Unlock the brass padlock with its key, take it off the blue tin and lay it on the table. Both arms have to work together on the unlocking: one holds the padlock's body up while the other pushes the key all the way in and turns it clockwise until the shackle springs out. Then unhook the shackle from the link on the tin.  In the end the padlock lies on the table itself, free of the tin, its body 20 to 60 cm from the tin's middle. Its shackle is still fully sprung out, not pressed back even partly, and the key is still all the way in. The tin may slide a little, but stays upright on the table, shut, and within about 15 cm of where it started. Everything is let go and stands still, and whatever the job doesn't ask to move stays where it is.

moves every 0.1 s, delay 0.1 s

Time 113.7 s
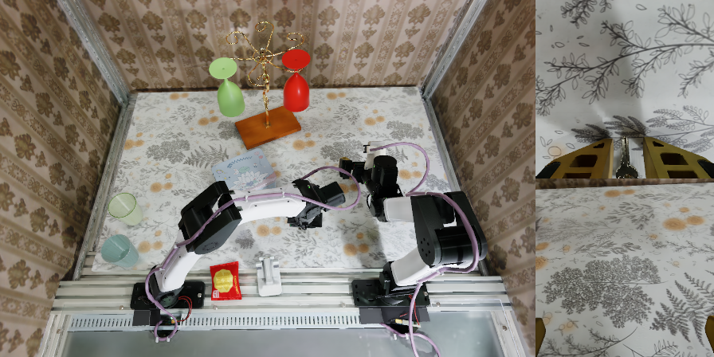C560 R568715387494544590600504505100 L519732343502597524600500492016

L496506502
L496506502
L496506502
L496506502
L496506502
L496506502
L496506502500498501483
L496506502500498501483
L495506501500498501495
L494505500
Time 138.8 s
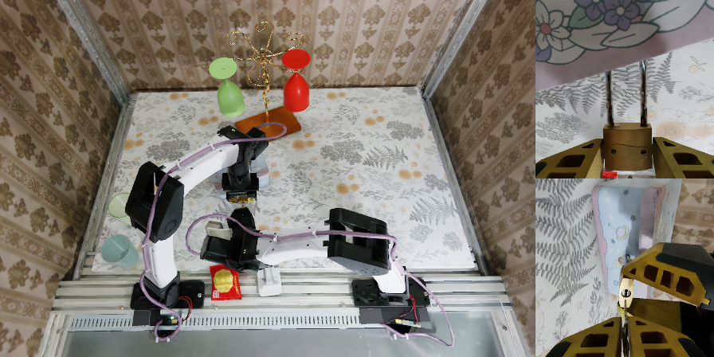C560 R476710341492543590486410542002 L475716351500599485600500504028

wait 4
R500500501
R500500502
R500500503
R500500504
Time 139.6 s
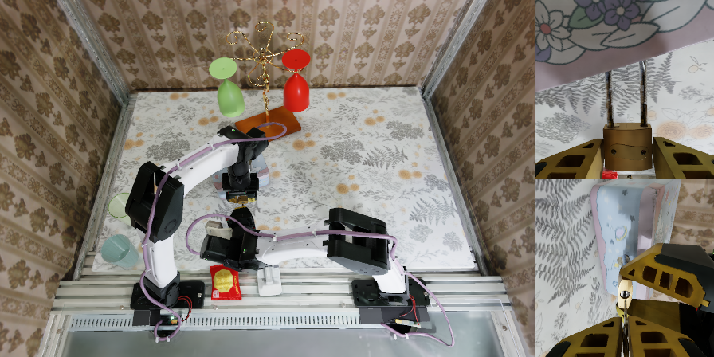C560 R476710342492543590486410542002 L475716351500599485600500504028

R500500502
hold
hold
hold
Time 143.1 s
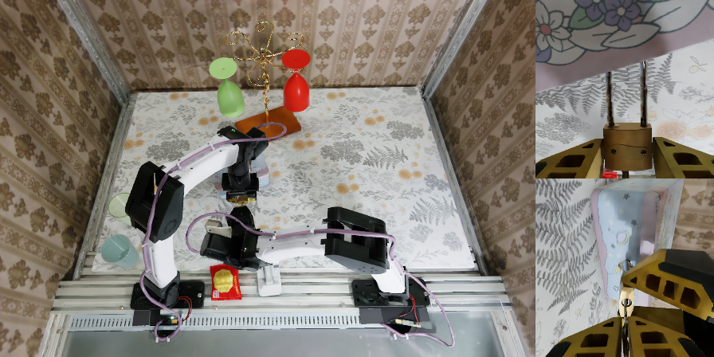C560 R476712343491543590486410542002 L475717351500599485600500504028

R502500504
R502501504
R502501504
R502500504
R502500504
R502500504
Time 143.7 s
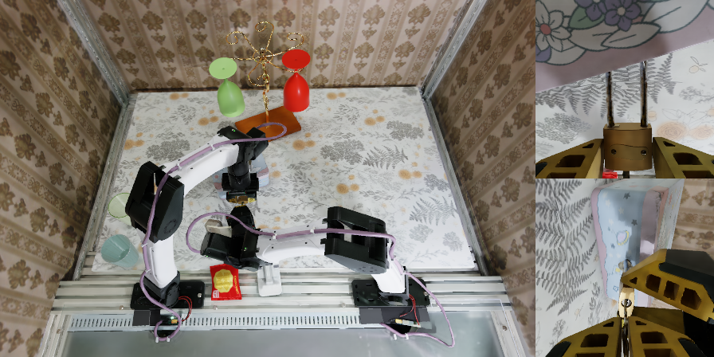C560 R476712344491543590486410542002 L475717351500599485600500504028

R501500503
hold
hold
R500499498
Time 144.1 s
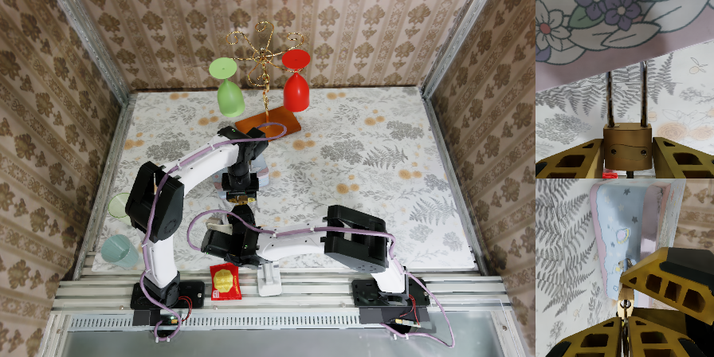C560 R476712345492544589486411543002 L475717351500599485600500504028

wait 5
R500500500 L500499500
R500500502 L500499499
R499501505 L501498497
R499503508 L501497494
R499503509 L501495492
R499504510 L501494489
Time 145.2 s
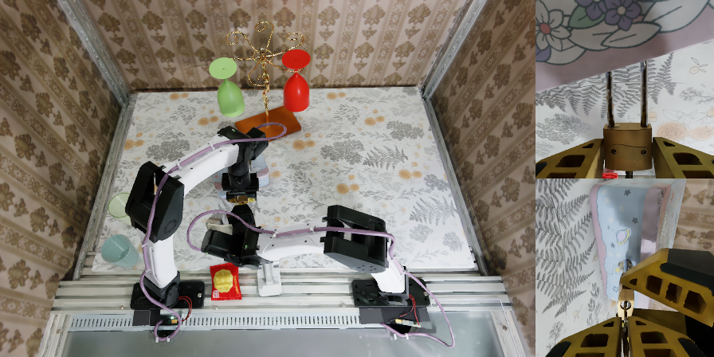C560 R476712345491543590485410542002 L475717351500599485600500504028

R499503509 L500494489
R500502507 L500493489
R500501505 L500493489
R500500505 L500493489
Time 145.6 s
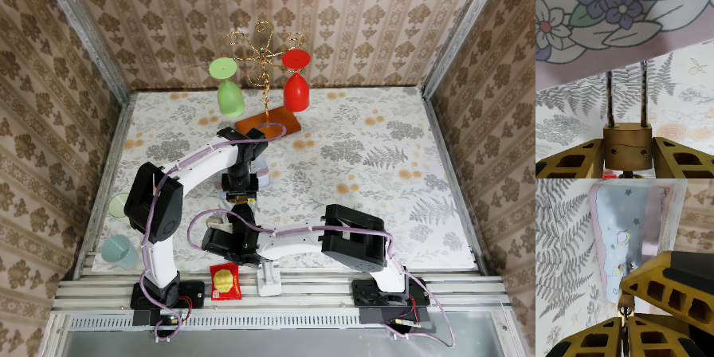C560 R476713346492543590485410542002 L475717351501599486600500505028

R500500505 L500494492
R500500504 L499496495
R500500504 L499496495
R499500503 L499497497
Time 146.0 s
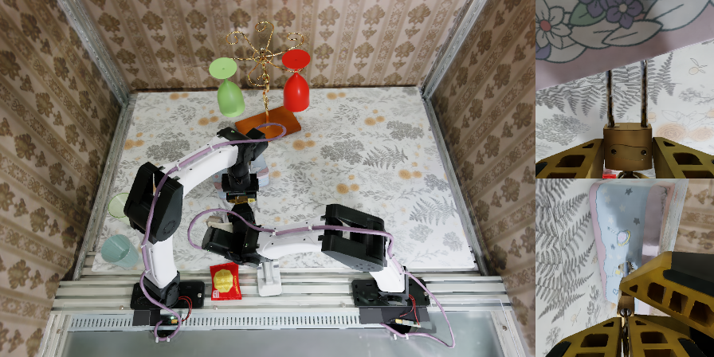C560 R476713347492543590485410542002 L475717351501599486600500505028

R499499502 L499498500
L499498500
L499497499
L500497499
L500497499
L500497499
L499497499
L500497499
L500498499
L500498499
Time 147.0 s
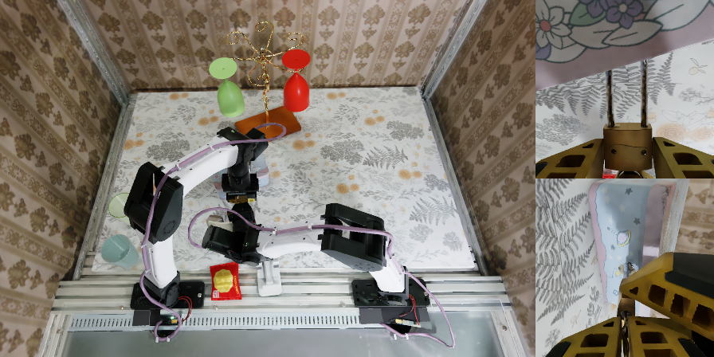C560 R476714347492544590486411542002 L475717351501599486600500505028

L499498499
L499498499
L500498499
L500498499
R499499500500503507499 L500497496
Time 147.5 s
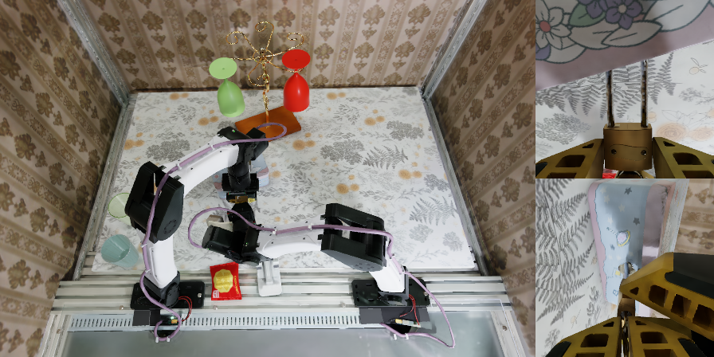C560 R476714347492544590486410542002 L475717351500599485600500505028

R499499500499506514499 L500496494
R500499500498513529499 L500496494
R500499500497519542499 L500495493
R500499500496524551499 L499495493
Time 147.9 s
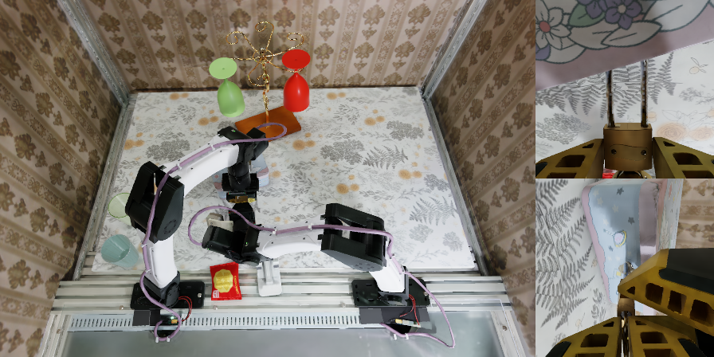C560 R476714347492543590499410544002 L475717351500599485600500505028

R500499500495526556499 L499495493
R500499500496523549499 L500495493
R500498499497520542499 L500495493
R500498498497516535499 L500495493
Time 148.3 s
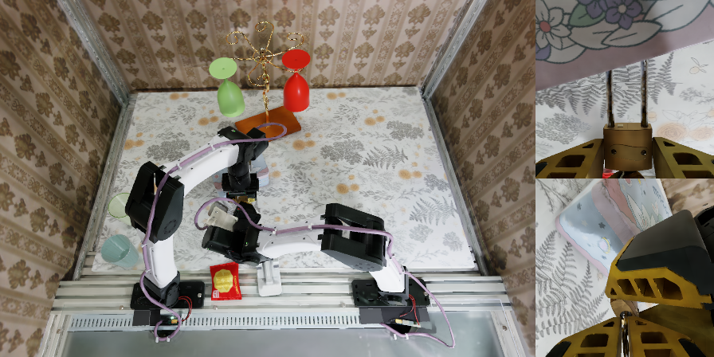C560 R476714347492543590547422542002 L475717351500599485600501505028

R500498498497515532499 L500495493
R500497497498514530499 L500495493
R500497496498513529499 L500496493
R501497496498513528499 L500496494
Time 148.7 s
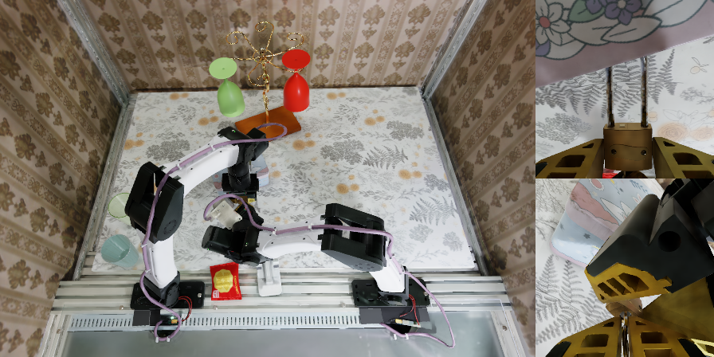C560 R476713347492543590573441535002 L475717351500599486600501505028

R501497497497513527499 L500497495
R502498498497510520499 L501498497
R502499498498506513499 L501498497
R502499498498503507499 L501499497
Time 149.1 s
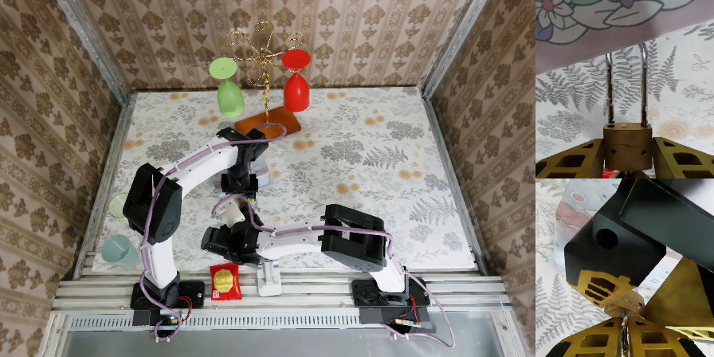C560 R476713346492542590587459527002 L475716351499599486600501505028

R503499498499502504499 L501499497
R503500498499501502499 L501499497
R503500498 L501499497
R503500498 L501499497
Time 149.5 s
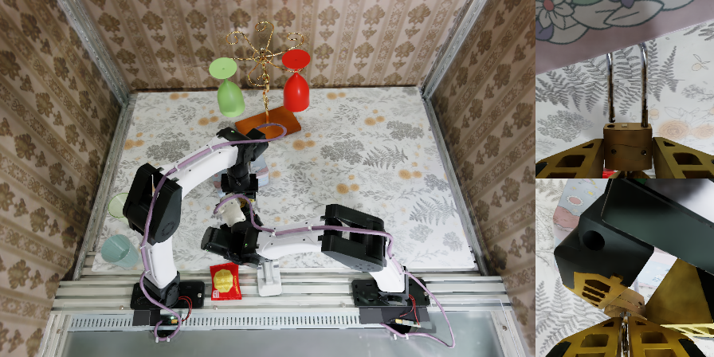C560 R475713346492542590589463525002 L474716351499599486600501505028

R503500498 L501499497
R502500498 L501499497
R503500498 L502499497
R502500498 L501500498
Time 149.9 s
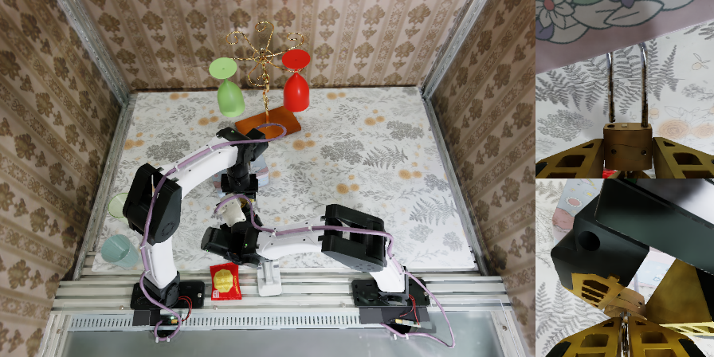C560 R475713346492543590590464525002 L474716350500599486600501505028

R502501499
R502501500
hold
hold
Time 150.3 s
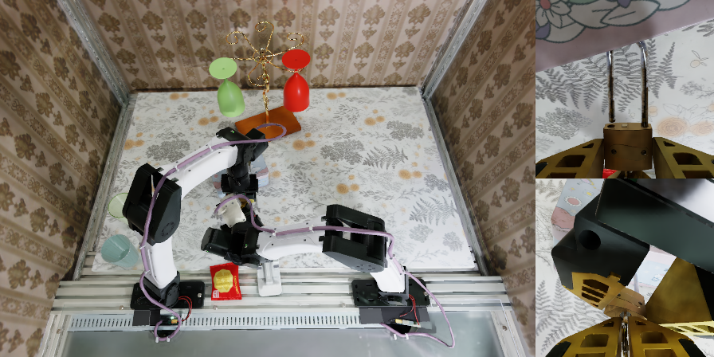C560 R476713346492543590590463525002 L475715350500599485600500505028

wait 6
R500501500500498496499 L500500499
R501501500500496491499
R501501500501491480499 L500499498
R500501500502487471499 L500499496
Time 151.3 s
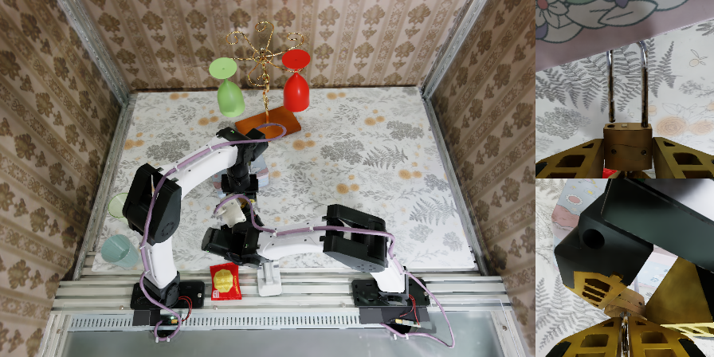C560 R476712346492543590588460527002 L475715350501599485600500505028

R500501500503482462499 L500499496
R500501501504479456499 L500499496
R500501501504478452499 L500499496
R500501500504477451499 L499499497
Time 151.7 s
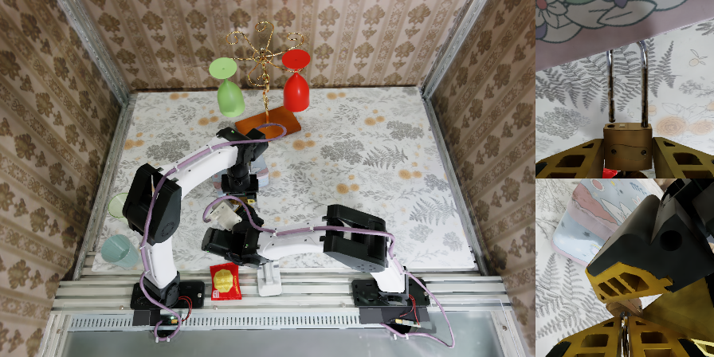C560 R476712346492543590564433538002 L475715350501599485600500505028

R500501501504478452499 L499500498
R500501501504479454499 L499500500
R500501501503483462499 L499501501
R500501501503486470499 L499501502
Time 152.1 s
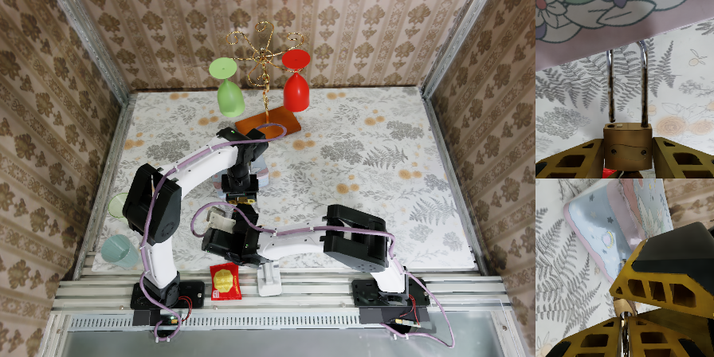C560 R476712346491543590522413544002 L475715350501599485600500505028

R500501501502491480499 L499501501
R500501501501495488499 L499501501
R500501501501497494499 L499501501
R500501501500499497499 L499501501
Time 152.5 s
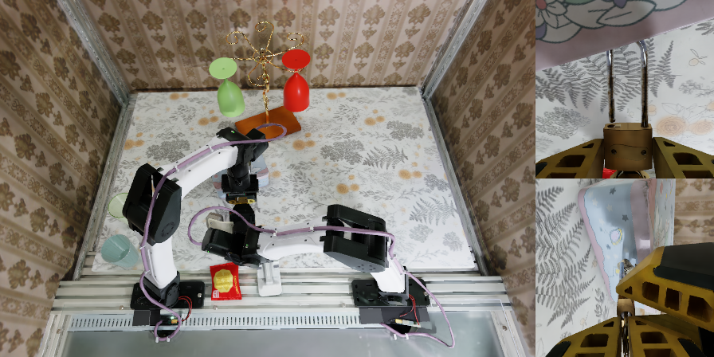C560 R476712346491543590501410543002 L475715350501599485600500505028

L499501502
L499501502
hold
hold
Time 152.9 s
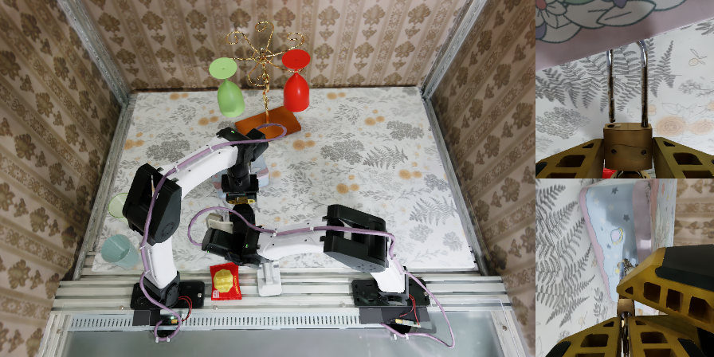C560 R476712346491543590499410543002 L475715350501599485600500505028

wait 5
R500501501500500499525
R500501501500500499525
R499500500501500499517 L500501503
R499495503503502501500 L499504500
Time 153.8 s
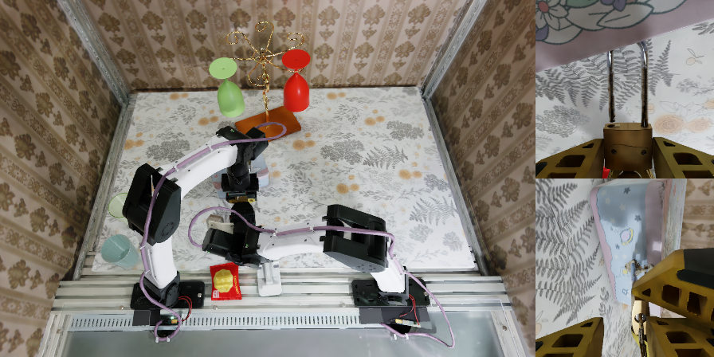C560 R476714345491546588497411546025 L475715350501599485600499505028

R499495503503502501500 L499504500
R499495503503501501500 L498504500
R499494501503501501500 L498504500
R500493498503501501500 L498504500
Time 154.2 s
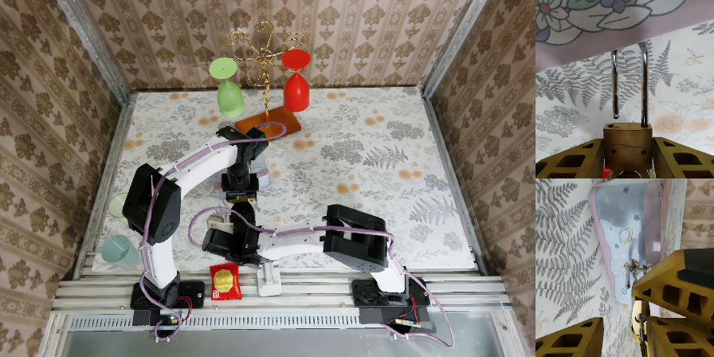C560 R476714345491546588496411546025 L475715350501599485600499505028

R501490493503502502500 L499504500
R502488488503502502500 L499504500
R512484484502502503500 L498504500
R521480481501502504500 L498503502
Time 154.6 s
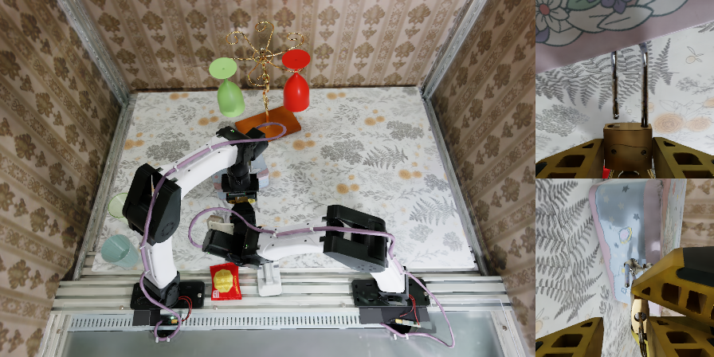C560 R477714344492546589496411545025 L475715349502599484600499505028

R534477484500502507500 L499502504
R545474487499502508500 L499501506503500502490
R543476490498501509500 L499501508503500501490
R540481495497501510500 L501501509505501501490
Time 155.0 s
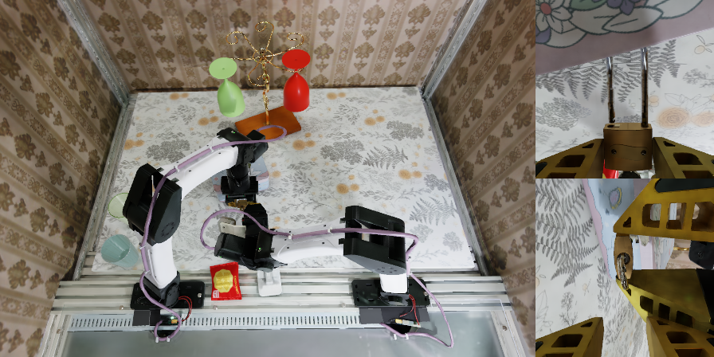C560 R487710342492546589500411546025 L475715347500598481600501505028

R540488498496501511500 L502501510506502500490
R540492498494499512500 L502501510507504501490
R523494495494497512500 L502501510506503500490
R519494497494496513500 L502501509508506501490
